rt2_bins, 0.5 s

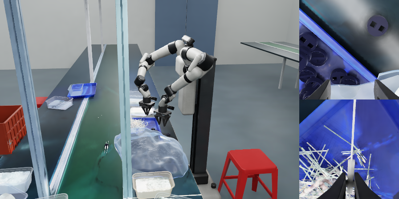R 284 49 82, 0 -1 -100, -78 62 0, 7. L 203 242 87, 2 -1 -100, -71 70 -2, 40. Camera 449 1797 833, -10 -93 -34, -99 10 0

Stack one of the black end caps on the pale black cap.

0 134 100 135 128 127 107 249 168 131 131 128 128 128 141
